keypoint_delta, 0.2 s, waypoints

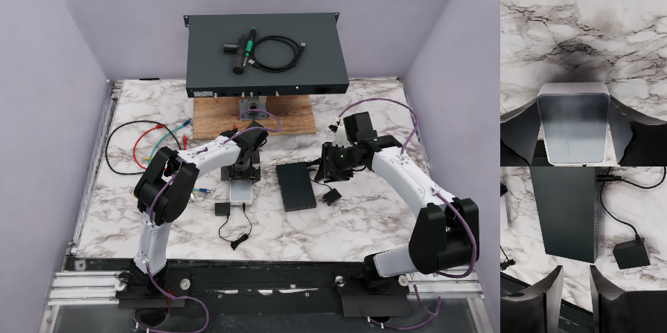R 215 846 438, -40 87 30, 92 38 11, 28. L -28 945 480, -1 96 28, 100 0 2, 70. Camera 965, 0 87 49, 100 0 0

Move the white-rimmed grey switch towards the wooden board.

R500500500496498499504502500 L503505490486492527506491525
